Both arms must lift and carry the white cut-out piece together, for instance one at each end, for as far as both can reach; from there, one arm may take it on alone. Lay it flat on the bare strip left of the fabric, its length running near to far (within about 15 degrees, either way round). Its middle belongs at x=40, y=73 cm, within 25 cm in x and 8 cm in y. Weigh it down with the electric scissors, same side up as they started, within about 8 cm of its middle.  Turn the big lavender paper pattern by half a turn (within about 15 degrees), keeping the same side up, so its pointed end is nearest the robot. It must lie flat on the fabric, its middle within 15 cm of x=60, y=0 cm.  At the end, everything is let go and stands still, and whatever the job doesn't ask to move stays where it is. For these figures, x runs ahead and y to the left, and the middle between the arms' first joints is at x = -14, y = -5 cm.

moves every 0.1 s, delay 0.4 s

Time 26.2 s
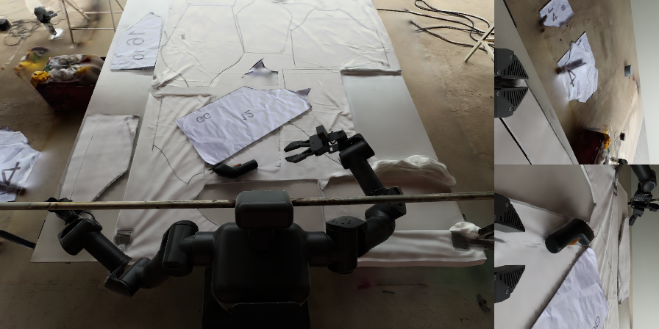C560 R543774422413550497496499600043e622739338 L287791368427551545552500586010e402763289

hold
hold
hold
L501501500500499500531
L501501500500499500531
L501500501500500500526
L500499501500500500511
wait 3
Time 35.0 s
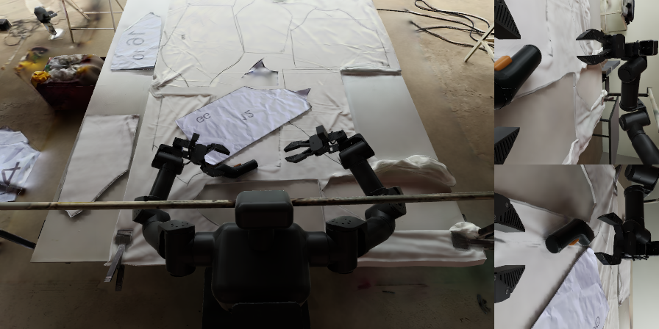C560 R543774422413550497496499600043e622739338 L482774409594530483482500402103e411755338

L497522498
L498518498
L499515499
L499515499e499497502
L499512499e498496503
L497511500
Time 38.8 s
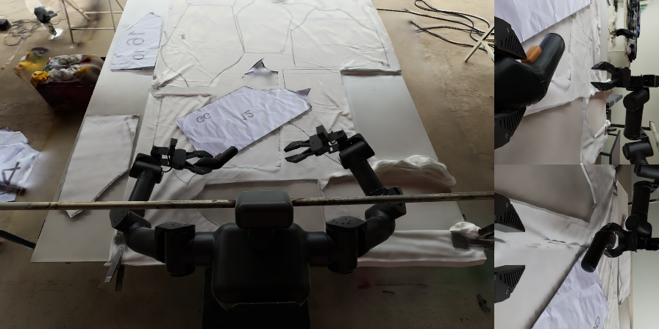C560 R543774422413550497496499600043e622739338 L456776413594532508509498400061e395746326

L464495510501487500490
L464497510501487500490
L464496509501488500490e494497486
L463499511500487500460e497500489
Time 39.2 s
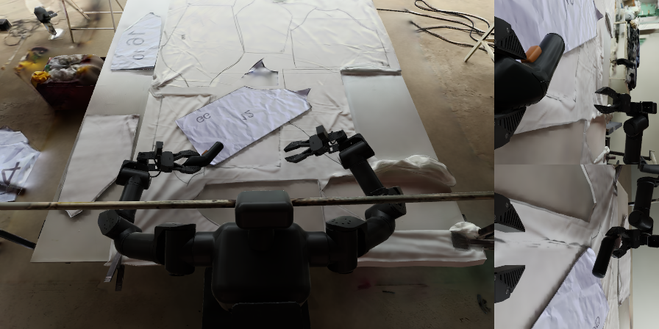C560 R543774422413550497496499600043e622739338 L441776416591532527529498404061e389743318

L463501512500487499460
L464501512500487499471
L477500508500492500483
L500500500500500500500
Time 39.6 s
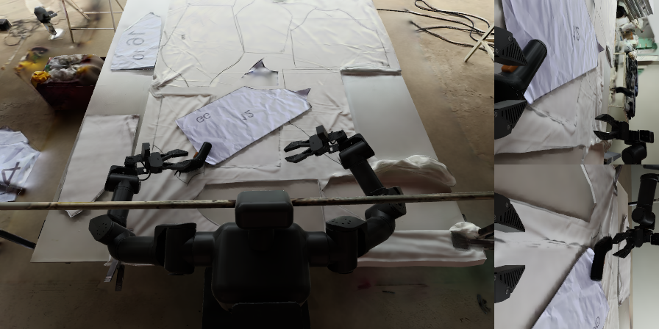C560 R543774422413550497496499600043e622739338 L428775420586532541544499410028e387741314

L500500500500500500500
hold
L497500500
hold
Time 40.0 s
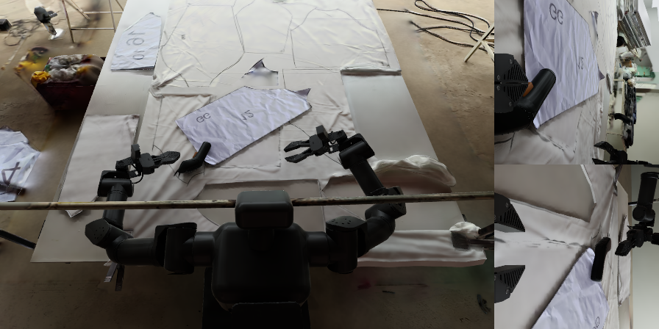C560 R543774422413550497496499600043e622739338 L419775424581531550553499415000e386741312

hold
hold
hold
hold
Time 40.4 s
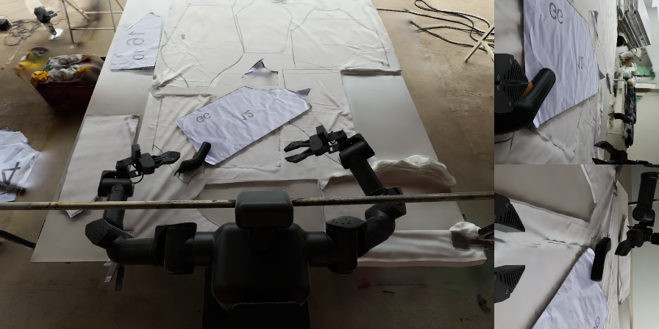C560 R543774422413550497496499600043e622739338 L419775424581531551553499415003e386741312

L500500500500500500540
L500500500500500500540
L500500500500500500533
L500500500500500500514
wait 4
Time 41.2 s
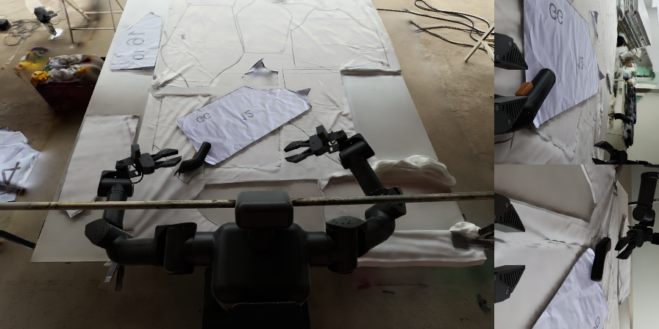C560 R543774422413550497496499600043e622739338 L419775424581531551553499415038e386741312

L500497500500500500523
L501493500500500500523
L513491496500504500539
L522492493501507500528
L523493493501508500518
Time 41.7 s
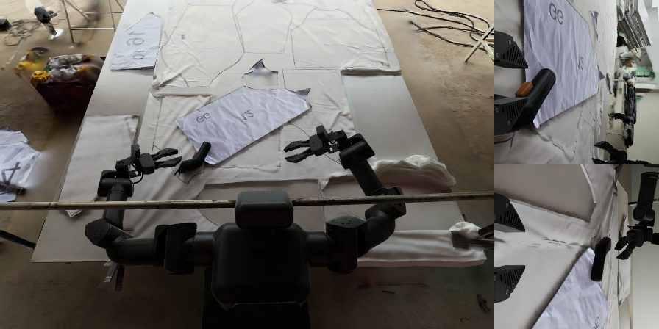C560 R543774422413550497496499600043e622739338 L419774424580531551554499416049e386740312

L515496495500505500507
L513500497500504500523
L513504496500504500522
L513504496500504499517
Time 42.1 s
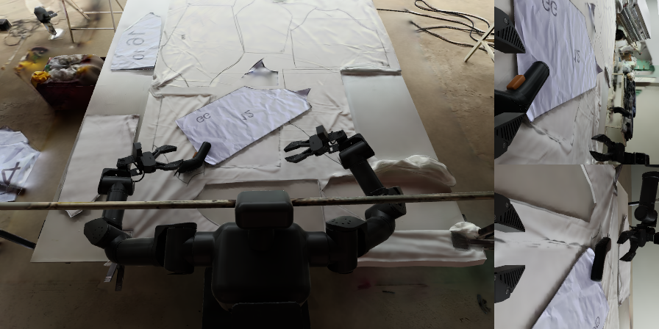C560 R543774422413550497496499600043e622739338 L424772422584531546548499412081e386740312

L511503497500503499507
L509502498501503500500
L508502498
L507502498500502500500
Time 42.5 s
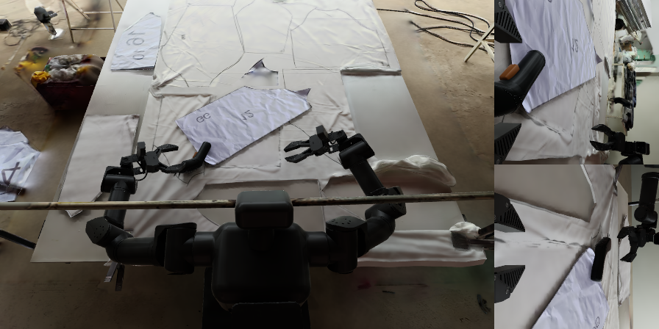C560 R543774422413550497496499600043e622739338 L429772420586531541544499410103e386740313

L508503498
L508503497500503500500
L507502498
L504501499
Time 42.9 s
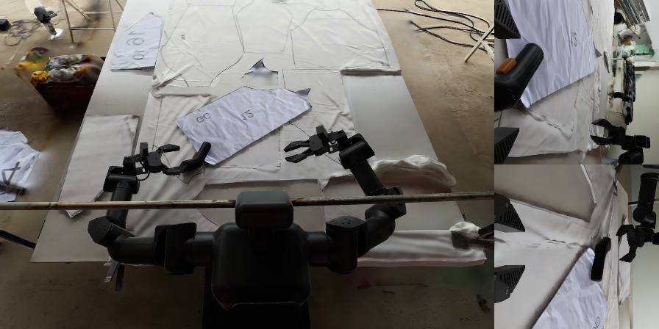C560 R543774422413550497496499600043e622739338 L431773420587531540542500409104e387741314

hold
hold
hold
hold
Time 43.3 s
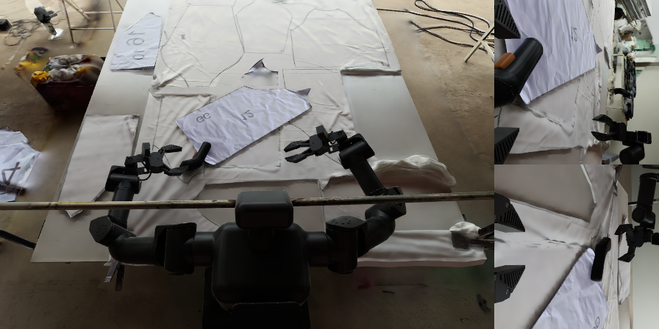C560 R543774422413550497496499600043e622739338 L433774419587531538540500408104e387742314

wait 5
L499512499500498500500
L499521498500496500500
L498521497499497499500
L498517497499498500500
L498515498
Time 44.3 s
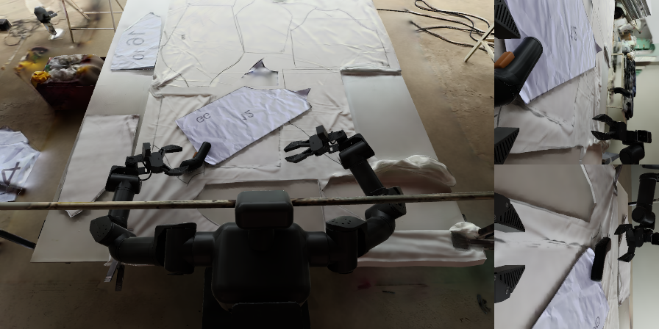C560 R543774422413550497496499600043e622739338 L433776419587530539541500409104e388743314

L498514498500498500500
L498512499
L498510499
L498507500
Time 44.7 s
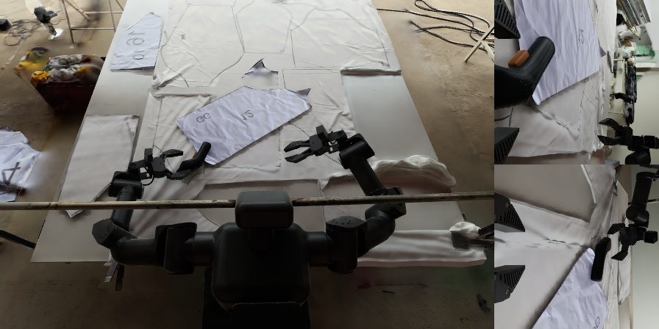C560 R543774422413550497496499600043e622739338 L433783418586530541543500410104e389745313

L498504500
L499503500
L499504500
L499506500
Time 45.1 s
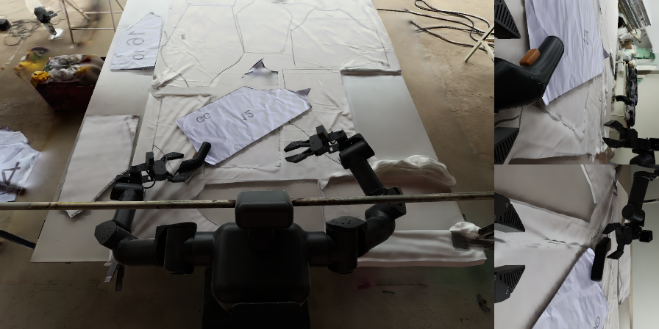C560 R543774422413550497496499600043e622739338 L433786418585530542544500410104e390747312

L499506500
L499503500500499500460
L499500500500499500460
L499499500500500500460
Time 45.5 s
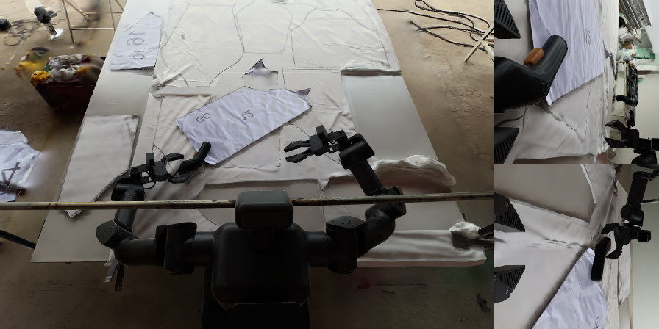C560 R543774422413550497496499600043e622739338 L433788418585530542544500410104e391748313

L498498501500500500460
L497499501500499500460
L498500501500499500460
L498500501500500500460
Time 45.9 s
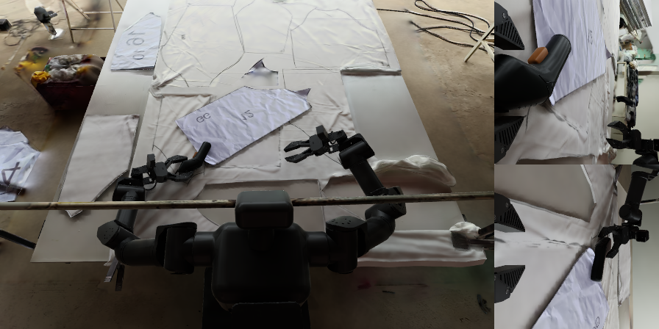C560 R543774422413550497496499600043e622739338 L433789418585530542545500410067e391748312

L498500501500500500460
hold
hold
hold
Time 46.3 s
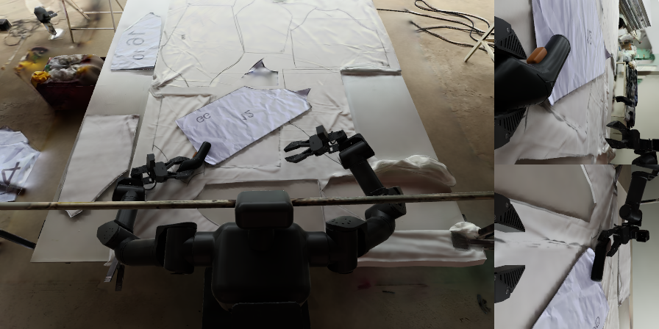C560 R543774422413550497496499600043e622739338 L433789418585530543545500411061e391748313

hold
L499482500
L498465500
L487460504501498501490
L478467507502495501490
L470482510501491501490
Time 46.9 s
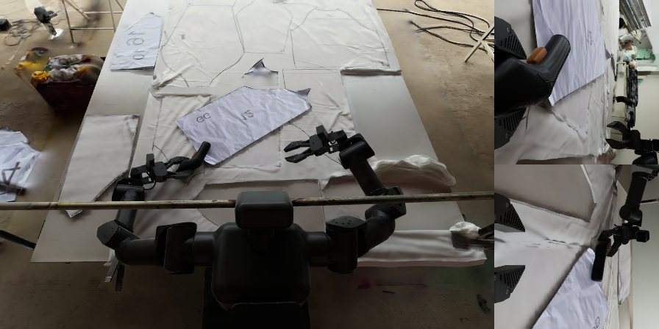C560 R543774422413550497496499600043e622739338 L432788418585531543546498411061e390746312

L468490513501489500490
L472495511500491500490e499500496
L471496512500490501490
L469493514501489500490
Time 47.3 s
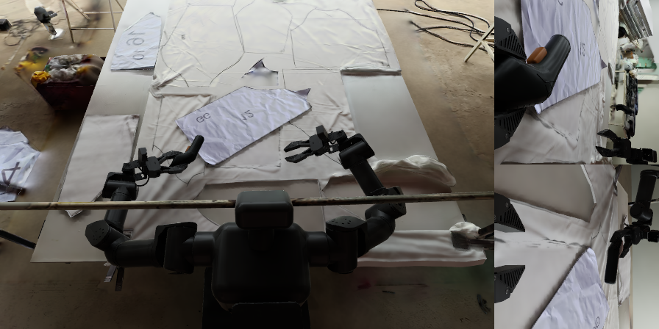C560 R543774422413550497496499600043e622739338 L424776421581532550553499415061e385740309

L471494512501490500490
L470494512501489500490
L467494513501488500490
L470495511501490500490
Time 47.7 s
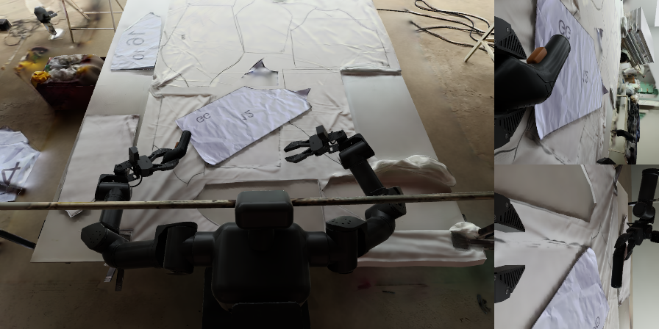C560 R543774422413550497496499600043e622739338 L411777426572533561565499424061e384739307

L470494511502490500490
L467494513502489500490
L471494512502490499490
L471493512502490498490
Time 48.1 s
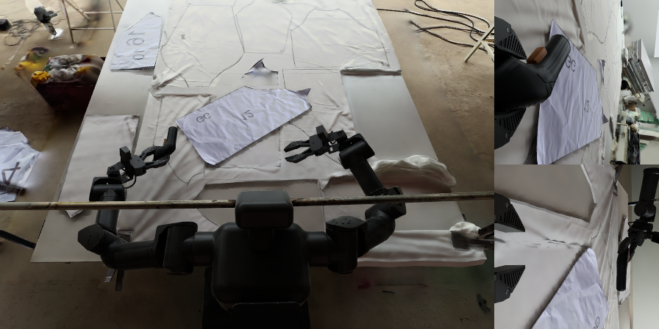C560 R543774422413550497496499600043e622739338 L397777431560533573577499437061e384738306

L468492514502489498490
L470492513502490499490e505508504
L471491512503490499490e505509503
L467490512504488498490
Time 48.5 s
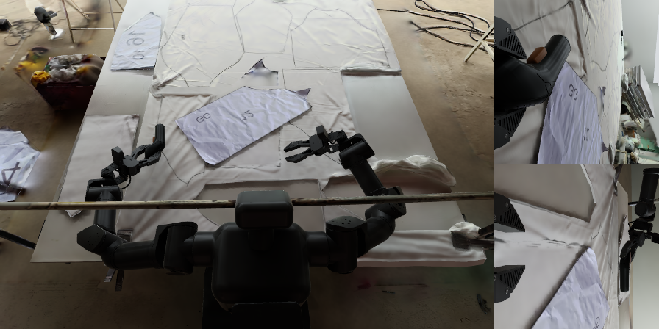C560 R543774422413550497496499600043e622739338 L387777434550532580585499448061e384739307

L468490510503489499490
L469492507502489499490
L466492506502488499490
L470492504502490500490
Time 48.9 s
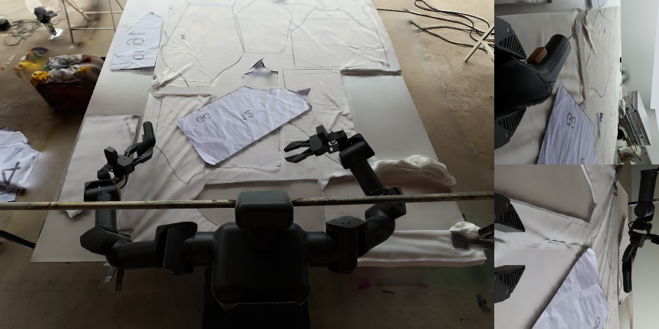C560 R543774422413550497496499600043e622739338 L373777439536531588593498462061e386741308

L470494500502490500490
L466493497502488500490
L470495495501489500490
L472495492501490501490
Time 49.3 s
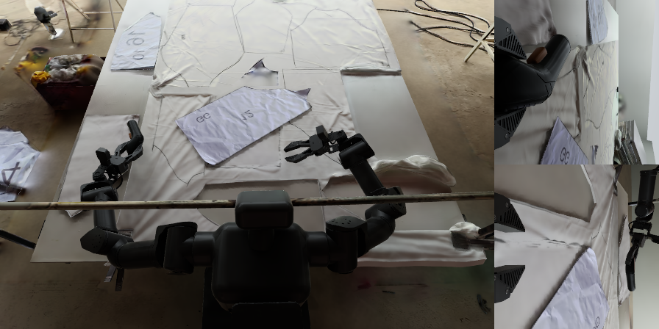C560 R543774422413550497496499600043e622739338 L359777441520530593598498479061e386742308

L470494491501489501490e500503490
L472494491501490501490e501504492
L474494490502491500490
L471496489501490501490
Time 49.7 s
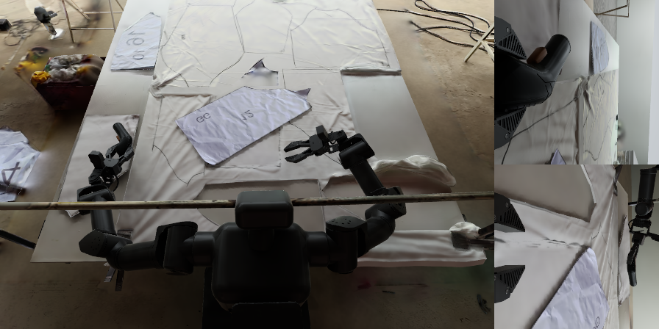C560 R543774422413550497496499600043e622739338 L345778437504531595600498497061e386742305

L472497489501490501490
L473499489501491501490
L473500489501491501490
L473500490501491501490
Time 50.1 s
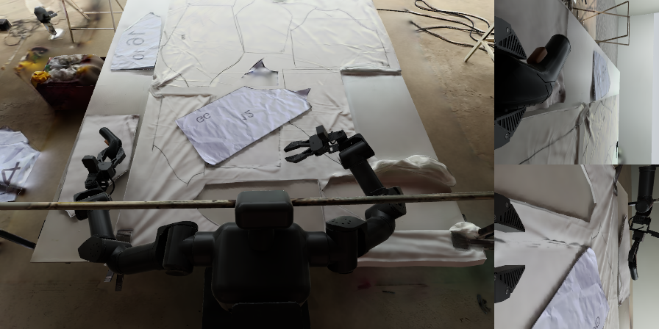C560 R543774422413550497496499600043e622739338 L333780432489531594599499512061e386743302

L481505496502496501490
L488508500
L492509503
L494504503
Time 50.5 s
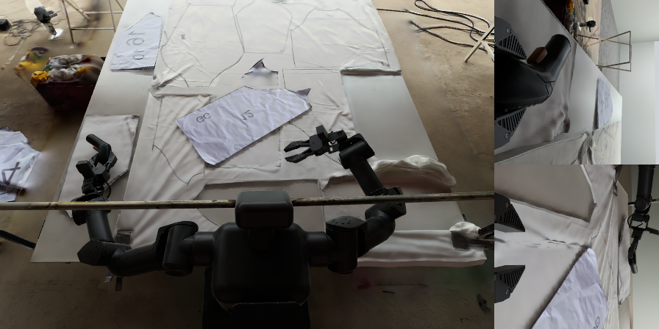C560 R543774422413550497496499600043e622739338 L323782428477532592597500524061e387744302

L497501504
L499500503
L500500503
L500499503
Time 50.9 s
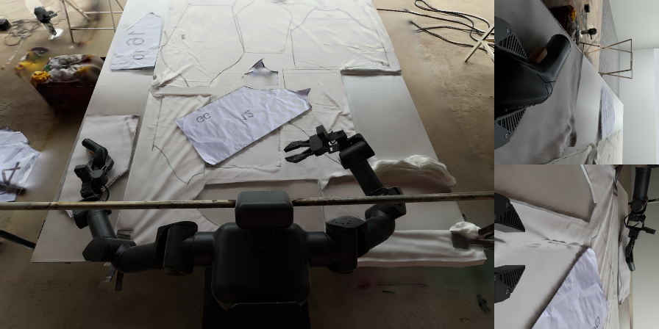C560 R543774422413550497496499600043e622739338 L319788427477532592597500525061e388746306

L500496503
L500496503
L501498503
L501499503
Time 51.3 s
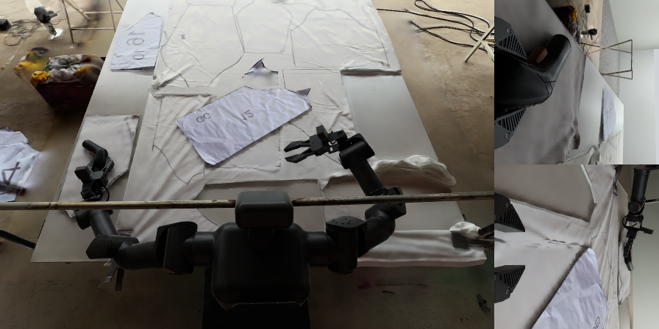C560 R543774422413550497496499600043e622739338 L319791427476532592597500525061e389747309

L502500503
L502500502
L502499502
L502499502
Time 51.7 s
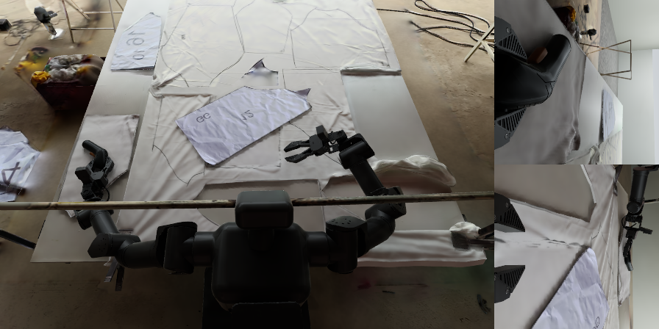C560 R543774422413550497496499600043e622739338 L318791427476530592597500525061e390748310

L502499501
L502499501
L502499501
L502499501
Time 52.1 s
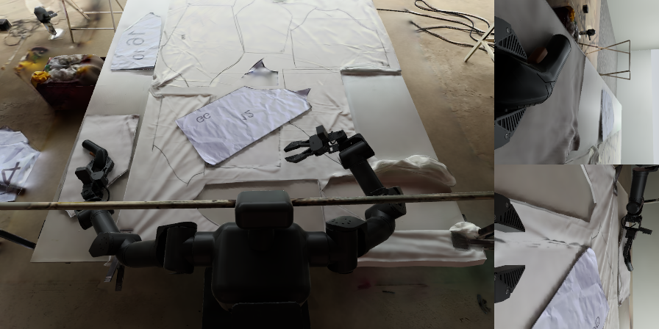C560 R543774422413550497496499600043e622739338 L318791428476530592597500525061e390748311

hold
hold
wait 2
L500500500500500500527
L500500500500500499527
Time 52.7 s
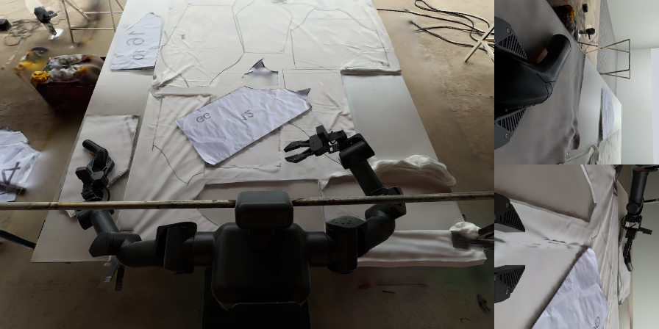C560 R543774422413550497496499600043e622739338 L318791428477530592597500524061e390748311

L500500500500500499525
L499500500499499500512
hold
hold
hold
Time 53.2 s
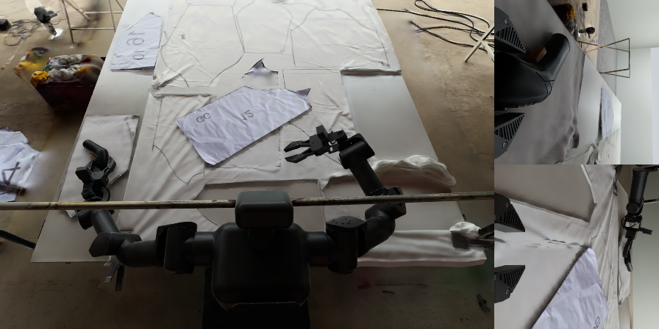C560 R543774422413550497496499600043e622739338 L319791428477530593597500524084e390748311

hold
L500478493
L500455487
L516456494500505502500
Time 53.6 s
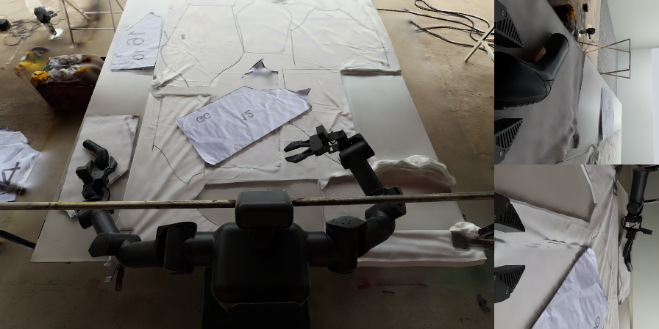C560 R543774422413550497496499600043e622739338 L318790428476531592597499525087e388745307

L532476502500508501500
L530491503500507500500
L530493506500508501500
L534497508500509501500
L538499509500510500500
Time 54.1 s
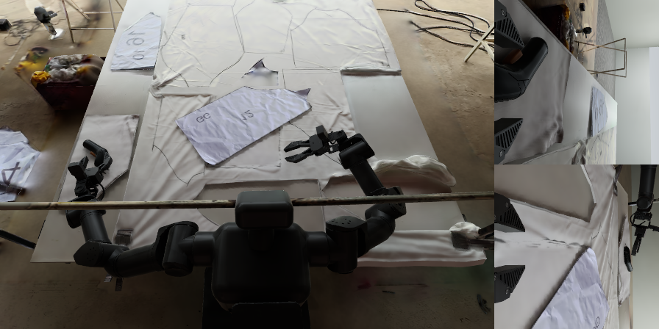C560 R543774422413550497496499600043e622739338 L325776426481530594598499520087e385741298

L526500505500507500500
L527501505500507500493e503506498
L534501507500509500493e504507499
L539498509501510500494
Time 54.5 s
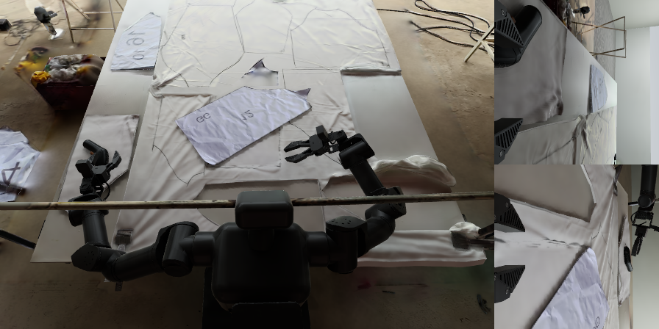C560 R543774422413550497496499600043e622739338 L337774429492530595600500508087e385741295

L526498507501506501500
L528501506500506500500
L534501506500508500500
L540501507500511500500
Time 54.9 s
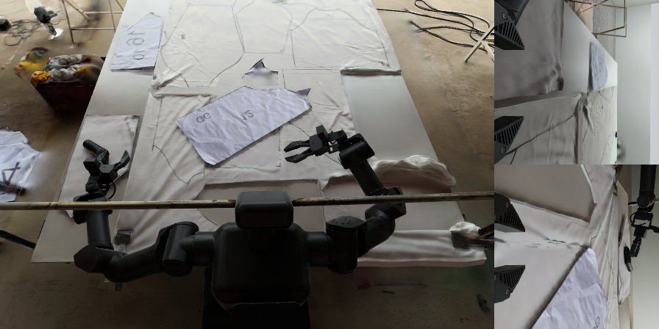C560 R543774422413550497496499600043e622739338 L348774431502529596600500498081e385742295

L527502505500507500500
L527500506500507500494
L534500507500508501494
L540499508500510501495
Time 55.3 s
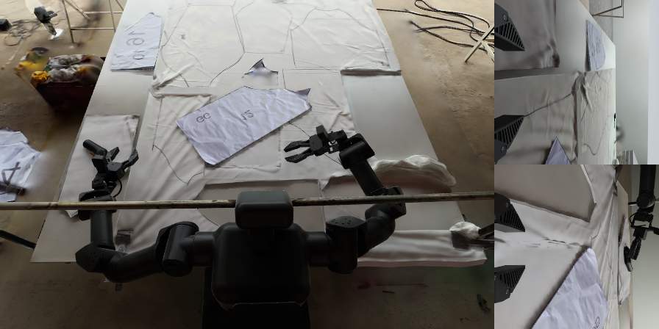C560 R543774422413550497496499600043e622739338 L360775433512529595599500487081e385743295

L528499505501507500500
L527499505501507500500e504506505
L534501505500509501500
L540500506500510500500
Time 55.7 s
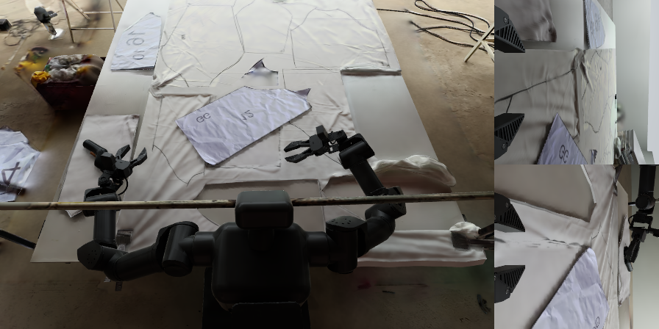C560 R543774422413550497496499600043e622739338 L373774436523529593597501476076e386743297

L528500505500507500500
L528501504499507501494
L534501504498509502494
L540500505498511503495
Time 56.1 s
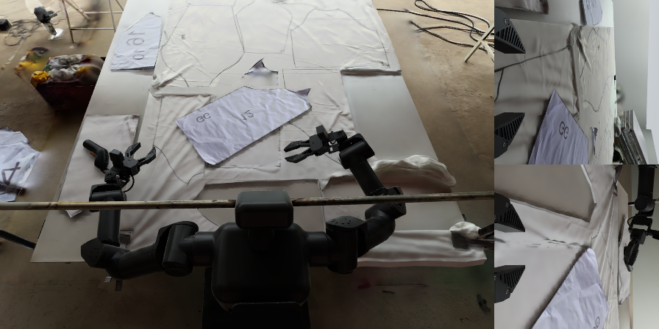C560 R543774422413550497496499600043e622739338 L384774437532529590594501466075e386744299

L527499504499508502500
L528500503498508503500
L534501503497510504500
L540499504497512504500e503502515
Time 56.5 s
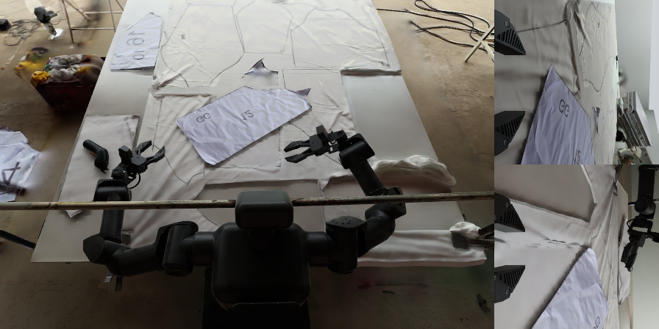C560 R543774422413550497496499600043e622739338 L396775439541531585590503456070e386744302

L527499503498508503500e504504511
L528498504499507502493
L534500504498509504494
L541500504497510504495
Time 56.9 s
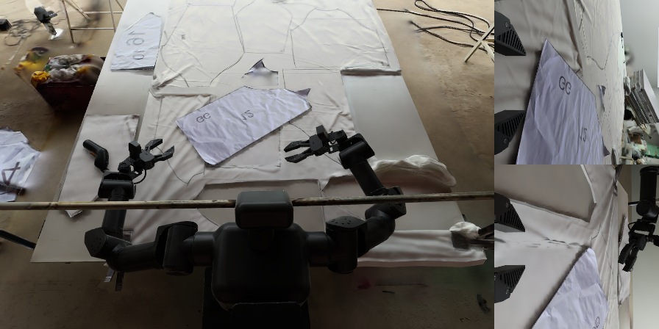C560 R543774422413550497496499600043e622739338 L408775440551537578583505444070e386743306

L528498503499507503500
L529499503499506502500
L534501504498506502500
L542499504499508502500
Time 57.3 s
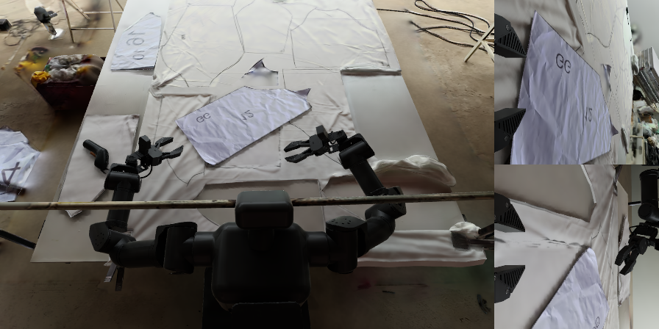C560 R543774422413550497496499600043e622739338 L419775442557542571576507435065e388744311

L529499503500505502500
L529499503499504501494
L533501504499503501494
L541500505499504501495
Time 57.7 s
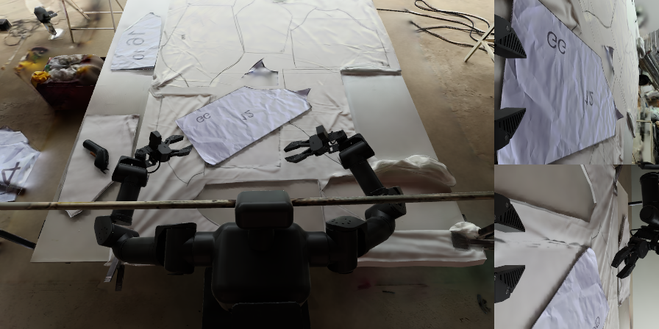C560 R543774422413550497496499600043e622739338 L432775443561545564569508428064e390744317

L529500502499503501500
L529498503500503500500e512510510
L533501505e515513511
L541499504499503499500
